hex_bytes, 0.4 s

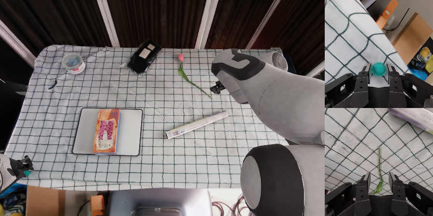R 245 751 448, -30 91 30, -72 0 -70, 35. L -564 845 88, -1 100 0, -70 -1 -71, 27. Camera 865, 0 91 41, 100 0 0

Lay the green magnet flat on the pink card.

80080080080080080096380080080B80C80D7FEFEA
